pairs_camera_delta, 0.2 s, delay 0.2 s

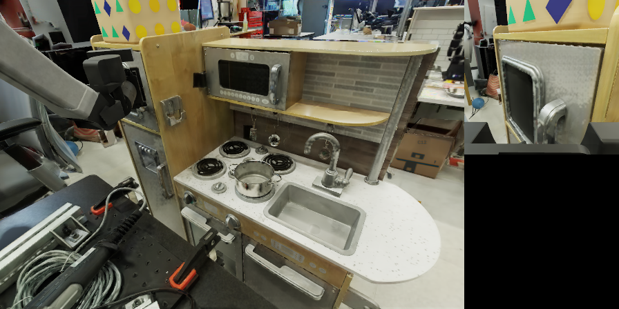R -290 -168 664, -25 -52 82, 97 -17 18, 35. Camera 580, -4 -84 -54

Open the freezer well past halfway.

position x=+1 y=+1 z=+11 rotation rx=+0.1 ry=+0.0 rz=-0.6 grip=+1
